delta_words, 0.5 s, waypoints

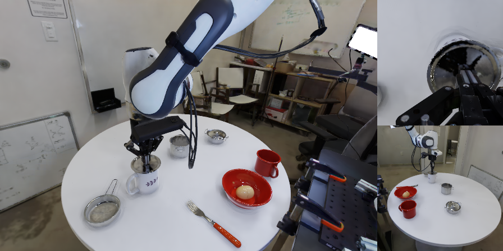R -120 391 482, 0 100 0, -80 0 -61, 2. Camera 510, 3 47 88, 100 -6 0

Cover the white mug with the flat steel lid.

R right 0 tipaway 0 open 54
